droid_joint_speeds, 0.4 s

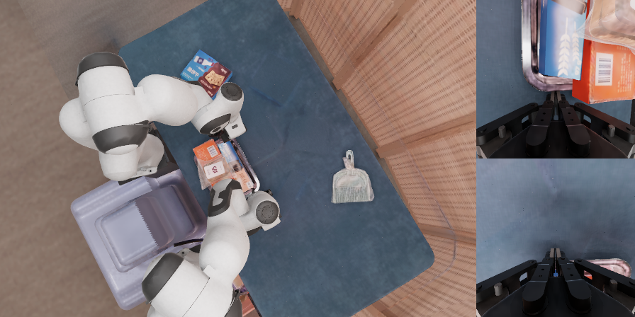R joints 7 6 22 -162 30 169 38, 322 -82 34, -2 13 -99, -99 -11 0, 1. L joints -16 2 8 -163 -23 150 51, 293 196 34, -24 -16 -96, -96 -12 26, 2. Camera 272 -45 1383, 4 9 -99, 92 -39 0

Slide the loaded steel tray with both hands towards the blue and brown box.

[0.07, 0.01, 0.01, 0.01, -0.03, 0.02, 0.10, 1.00, 0.04, -0.01, 0.04, -0.01, 0.03, 0.00, 0.04, 1.00]
